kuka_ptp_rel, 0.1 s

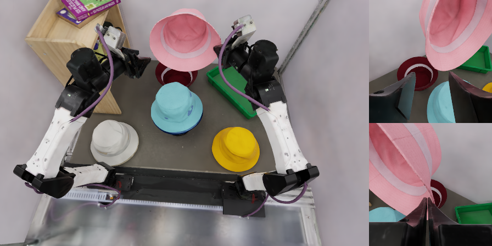R joints 20 78 96 -18 -15 -1, 385 -122 482, 82 58 0, 58 -82 0, 1. L joints -24 68 89 -20 11 0, 330 128 481, 83 -56 1, -56 -83 0, 48. Camera -164 -47 958, 47 3 -88, 7 -100 0

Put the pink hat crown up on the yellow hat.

R: PTP_REL {A1 0.07, A2 0.00, A3 -0.13, A4 0.46, A5 -0.10, A6 -0.13}
R: GRIP(0.0)
L: PTP_REL {A1 -0.47, A2 1.61, A3 0.94, A4 0.62, A5 -0.71, A6 0.18}
L: GRIP(49.5)
